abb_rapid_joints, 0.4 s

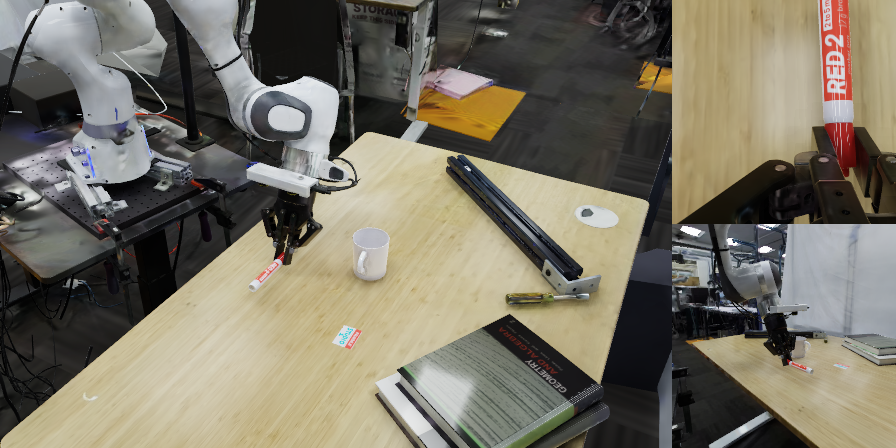R joints -16 31 27 -128 -67 137 -37, 505 38 44, 9 -43 -90, -98 -21 0, 17. Camera 1253 -630 792, -56 61 -56, 74 67 0
MoveAbsJ [-15.6,31.1,27.0,-128.2,-67.0,137.1,-37.2], vmax, fine, tool0;
g_MoveTo 17.1;

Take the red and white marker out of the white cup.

MoveAbsJ [-14.2,34.0,25.1,-126.8,-70.8,139.1,-37.6], vmax, fine, tool0;
g_MoveTo 0.0;
